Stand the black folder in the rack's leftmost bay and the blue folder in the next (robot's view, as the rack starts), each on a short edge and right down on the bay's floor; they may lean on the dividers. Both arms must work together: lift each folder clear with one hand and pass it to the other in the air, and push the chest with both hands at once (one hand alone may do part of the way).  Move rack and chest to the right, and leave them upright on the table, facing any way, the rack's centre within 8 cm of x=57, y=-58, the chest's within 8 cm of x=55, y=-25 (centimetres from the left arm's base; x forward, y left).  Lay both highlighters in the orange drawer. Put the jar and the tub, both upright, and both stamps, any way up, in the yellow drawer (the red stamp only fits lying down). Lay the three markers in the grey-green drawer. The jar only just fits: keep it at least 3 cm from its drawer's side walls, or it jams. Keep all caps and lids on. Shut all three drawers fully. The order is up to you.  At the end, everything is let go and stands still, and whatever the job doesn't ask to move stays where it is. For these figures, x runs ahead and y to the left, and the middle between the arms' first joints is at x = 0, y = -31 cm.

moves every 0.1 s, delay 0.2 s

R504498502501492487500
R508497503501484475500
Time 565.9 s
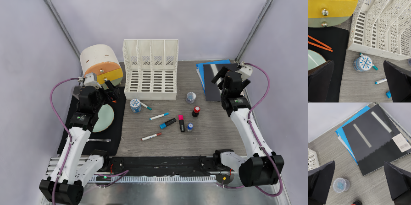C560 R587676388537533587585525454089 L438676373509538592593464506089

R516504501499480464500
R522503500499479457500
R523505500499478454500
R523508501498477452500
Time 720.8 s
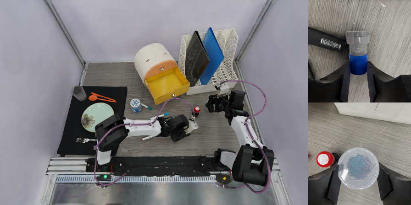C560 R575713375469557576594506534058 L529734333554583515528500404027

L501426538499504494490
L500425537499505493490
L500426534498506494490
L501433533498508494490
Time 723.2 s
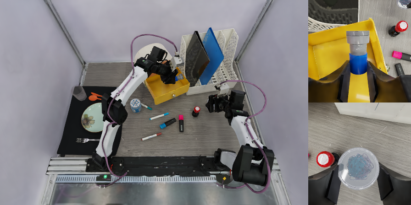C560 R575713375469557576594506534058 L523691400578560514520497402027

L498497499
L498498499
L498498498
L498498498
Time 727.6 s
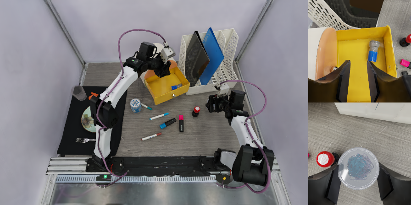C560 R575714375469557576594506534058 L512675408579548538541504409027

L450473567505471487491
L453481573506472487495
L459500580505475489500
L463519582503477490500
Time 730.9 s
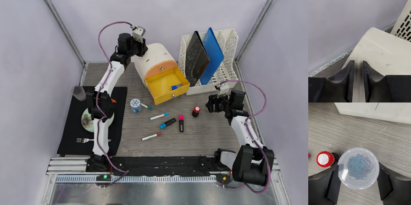C560 R574714375469557576594506534058 L482674449555527579582500443015

R494436503496513498490 L501505501
R494423509500514497490 L501505501
R496421509501516496490 L501505501
R489415522507517497490 L501505500
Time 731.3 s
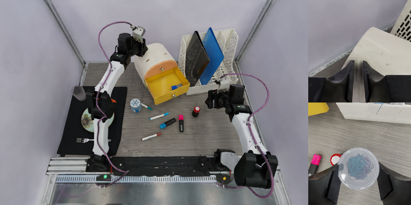C560 R571700375473560575596508528058 L482674449555527579582500443015

R481410536513517498490 L501505500
R465431546512516499490 L501505500
R455452549509516500490 L501505501
R449477550505516500490 L501505501
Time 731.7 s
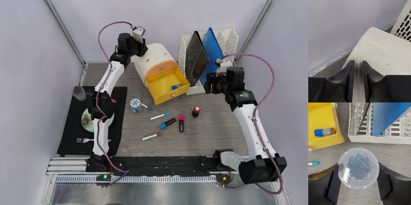C560 R563672383480551583598504521058 L482674449555527579582500443015

R447487552505516500490 L501505501
R447491555507517500490 L501504501
R446488558510517502490 L501505501
R447498556511515501490 L501504501
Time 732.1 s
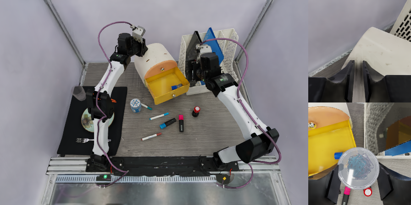C560 R542668397485551585599503516058 L482674449555527579582499443015

R449512554510514499490 L501504501
R466523539506511497490 L500504501
R479526529503509496490 L500504501
R495509517504507498490 L500504501
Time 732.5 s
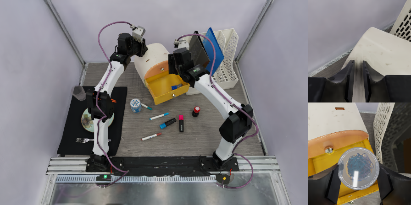C560 R522675412491550586600500510058 L482674449555527579582499443015

R502491513507507500490 L500504500
R503481510508506501490 L500504500
R503480509508505501490 L500504500
R503482508507505501490 L499504500
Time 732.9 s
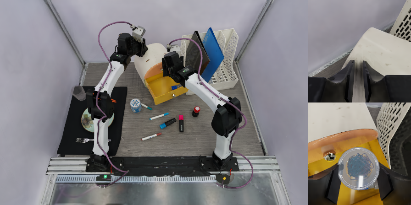C560 R519684415495553585600497508058 L482674449556526579582499442015

R503482508507505501490 L500504500
R502483507506504501490 L500504500
R501488505504503501490 L500504500
R500494502 L500504500
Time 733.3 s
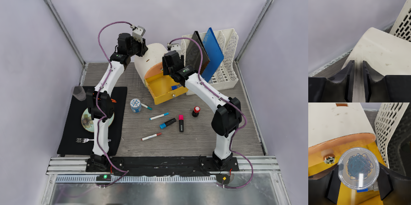C560 R519682416497550587600497505058 L482674449556526579582499442015

L499504500
R499504499 L499504500
R499505499 L499503500
R499504499 L500503500
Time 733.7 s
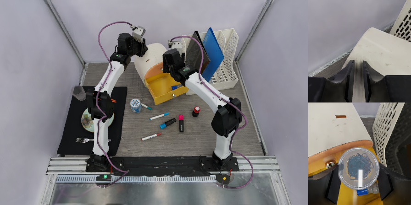C560 R520678418499546589600498502058 L482674449556526579582499442015

R499504499 L500502500
R499504499 L499502500
R500504499 L500502500
R500504499
R500503499 L499502500
R500502499 L499502500
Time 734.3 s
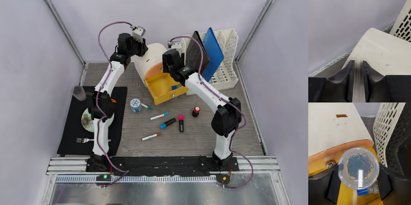C560 R519679418499547588600498502058 L482674449556526579582500442015

R500502499
R500502499 L500502500
L499502500
hold
L499502500
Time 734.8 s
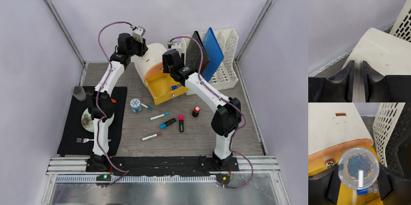C560 R520679417499547588600497502058 L482674449556526579582500442015

R498509504502500503490
R497517507503500505490 L500502500
R498532508501500505490
R500543506499500503490 L499502500
R500540505 L499502500
R501539505500501502490 L500502500
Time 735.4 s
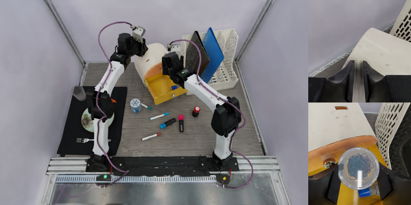C560 R519685418498548588600499503058 L482674449556526579582500442015

R503537505 L500502500
R503535505500501502490 L499502500
R505533502500501501490 L499502500
R506532501 L499502500
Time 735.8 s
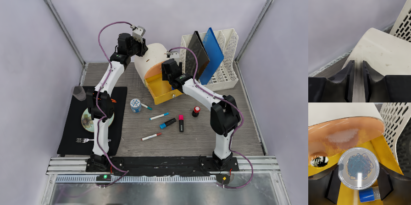C560 R518697417497550586600499504058 L482674449556526579582500442015

R508525500500502500490 L499502500
R507518500 L499502500
R506509502 L500502500
R506506502 L499502500
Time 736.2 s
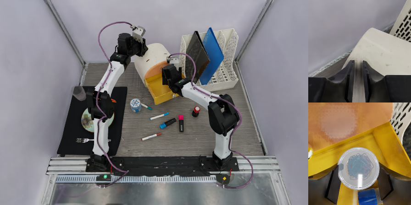C560 R519706416498552585600498504058 L482674449556526579582500442015

R507506502500501500514 L499502500
R507506502500501500513 L499502500
R507506501500501500512 L499502500
R507506501 L500502500
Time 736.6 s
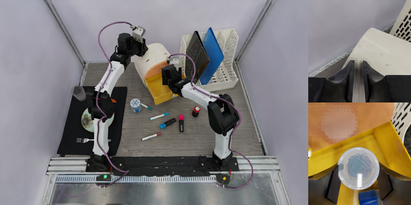C560 R518706416497551586600499504063 L482674449556526579582500442015

R507507501
R507506500
R504502500 L499502500
R504485494497500498500 L499502500
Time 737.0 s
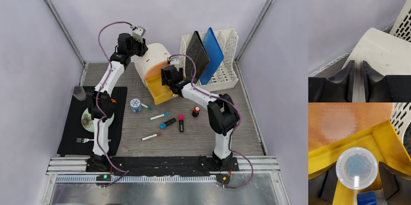C560 R519707417498551586600499503070 L482674449556526579582500442015

R506469488494500497500 L500502500
R502449487495499497500
R497430488498498499500 L499502500
R504432478498500500500
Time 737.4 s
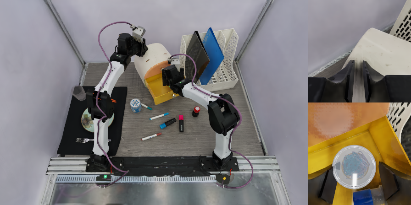C560 R521707416499555584600497503070 L482674449556526579582500442015

R512442464496503499500 L499502500
R514440445497502500505 L499502500
R509430433500500501505 L499502500
R487441426500497500508 L499502500
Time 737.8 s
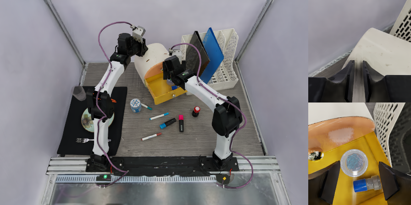C560 R522691413500556583600497502070 L482674449556526579582500442015

R470458424499495499505 L499502500
R455479427497494497507
R450496430495494495505 L499502500
R436503435495491500507 L499502500
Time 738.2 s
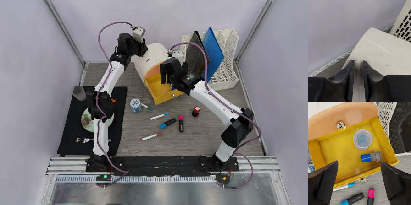C560 R515675393493555583600500509078 L482674449556526579582500442015

R421506440497488505500 L499502500
R424523453497486503505
R431537464499486499500 L499502500
R448552483499489498500 L499502500
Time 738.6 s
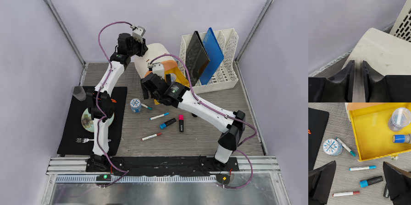C560 R492677373479559578597502524085 L482674449556526579582500442015

R458565495499491499500
R468578502498494498500 L499502500
R469580503498494498500 L499502500
R474563503498496499500 L499502500
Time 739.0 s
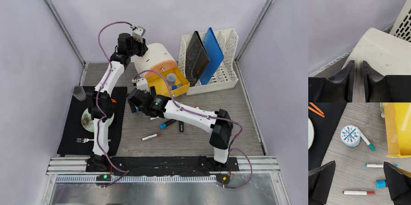C560 R477694366472562573594501535087 L482674449556526579582500442015

R480545502499497499500 L500502500
R486519500 L499502500
R491504499 L499502500
R495499498 L499502500
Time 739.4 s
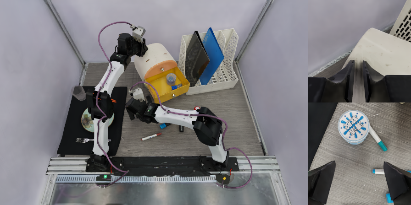C560 R471716367473566570593499537087 L482674449556526579582500442015

R497500497 L499502500
R498501496 L500502500
R499502496500498498500
R500502497 L499502500
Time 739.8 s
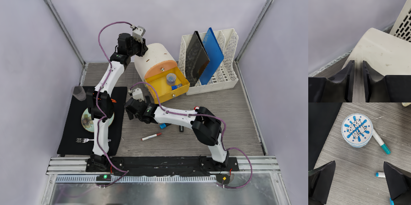C560 R470716368471565571593501537087 L482674449556526579582500442015

R500502498
R500502498 L499502500
R500502498 L499502500
R500502498 L499502500
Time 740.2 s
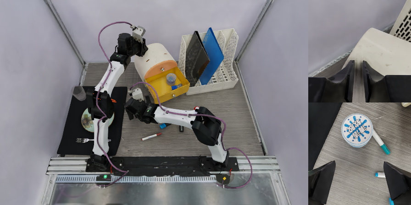C560 R470716368471565571593500538087 L482674449556526579582500442015

R500502498 L499502500
R500502498
R500501498 L499502500
L499502500
hold
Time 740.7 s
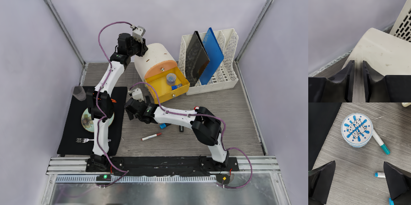C560 R470716368472565570593499538087 L482674449556526579582500442015

L499502500
L499502500
L499502500
R489505515501498502500 L499502500
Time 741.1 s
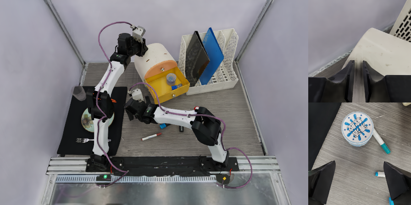C560 R470717368472565570592499538087 L482674449556526579582500442015

R478510529502496504500 L499502500
R475520540502497504500 L499502500
R477523546502500504500 L499502500
R485518545502503504500 L499502500
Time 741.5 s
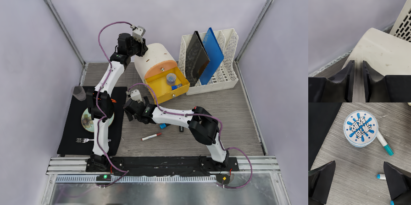C560 R467721369471567569591498541087 L482674449556526579582500442015

R487512541503504504500
R488504529503502504500 L499502500
R489500521503501504500 L500502500
R493494515502501505500
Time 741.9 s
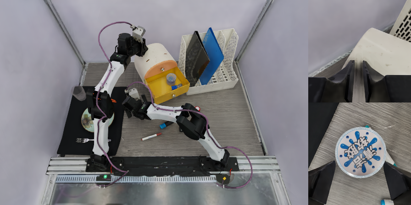C560 R464733379474568568592496540087 L482674449556526579582500442015

R494489514503501505500
R494487514503502506500
R495486514503502505500 L499502500
R495487514503502505500 L499502500
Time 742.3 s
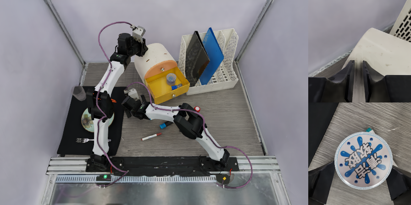C560 R463735380474569568592495540087 L482674449556526579582500442015

R495487514503502505500
R497490512502502504500 L499502500
R499494508501501503500 L499502500
R499498504
L499502500
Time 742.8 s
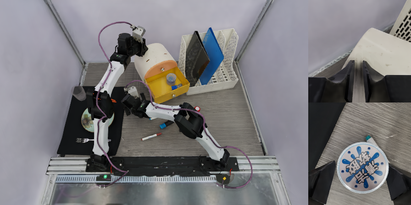C560 R462732383472566570592498539087 L482674449556526579582500442015

R499501498 L499502500
R499501498 L499502500
R500501498
L499502500
L499502500
L499502500
L499502500
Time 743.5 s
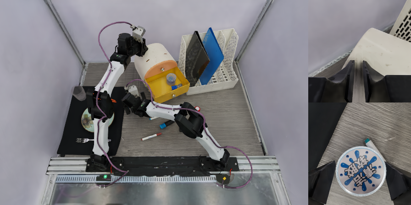C560 R462732384472566570592499539087 L482674449556526579582500442015

R500500499500500500460 L499502500
R500501499500500500460 L499502500
R500500499500500500460 L499502500
R501501499500500499460 L500502500
R500500499500500499460 L499502500
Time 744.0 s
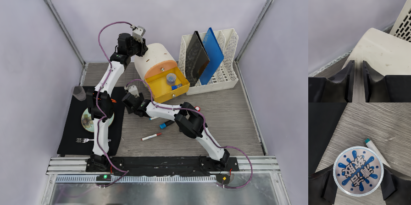C560 R462732384471566570592499539065 L482674449556526579582500442015

R500500499500500499460
R505487495499502498490 L499502500
R509474491498504496490 L499502500
R513462490498505495490 L499502500
R516451491499506495490 L499502500
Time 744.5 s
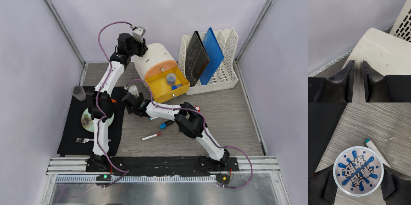C560 R462732383472566569592499539065 L482674449556526579582500442015

R523433483502506498490 L499502500
R531417475504507501490 L499502500
R543406464505507502490 L499502500
R552402456506508503490 L499502500
